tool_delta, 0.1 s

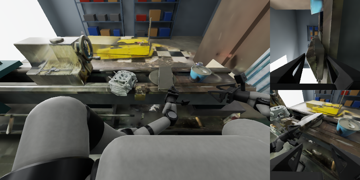R 461 380 369, -45 42 79, 87 0 50, 86. L 266 479 464, 29 -1 96, -1 100 1, 61. Base. Camera 518, 0 72 70, 100 0 0

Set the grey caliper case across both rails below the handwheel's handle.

R500500500500500500501 L500503505499500499499 B500500500
